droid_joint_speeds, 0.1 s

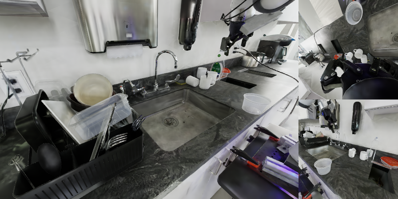R joints -1 -28 6 -141 -30 115 35, 424 -68 298, 12 -49 -86, 35 83 -43, 84. Camera 104 668 393, 74 -47 -49, -54 -84 -2

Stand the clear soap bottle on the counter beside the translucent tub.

[-0.15, 0.43, -0.11, 0.25, -0.65, 0.23, 0.98, 0.00]
